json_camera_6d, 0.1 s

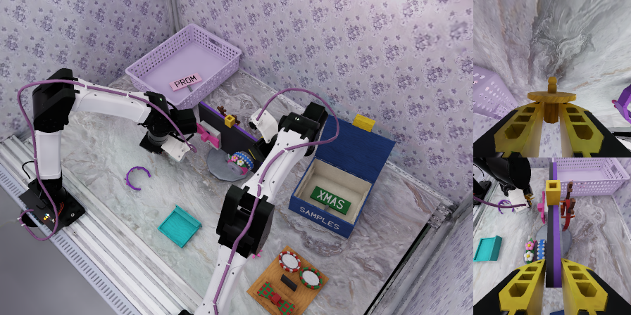R 57 -31 1087, -54 0 84, 67 -61 42, 18. L -247 -46 1251, -23 18 96, -46 84 -27, 18. Camera 1057, -1 -57 -82
{"right": {"position": [0.057, -0.031, 1.087], "rotation": [-0.515, -0.790, -0.332, 0.668, -0.612, 0.423], "gripper": 0.018}, "left": {"position": [-0.247, -0.046, 1.251], "rotation": [0.856, 0.505, 0.108, -0.463, 0.843, -0.274], "gripper": 0.018}}

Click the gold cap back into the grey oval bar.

{"right": {"position": [0.057, -0.030, 1.087], "rotation": [-0.514, -0.791, -0.331, 0.668, -0.612, 0.423], "gripper": 0.018}, "left": {"position": [-0.246, -0.057, 1.237], "rotation": [0.865, 0.492, 0.100, -0.457, 0.853, -0.252], "gripper": 0.000}}
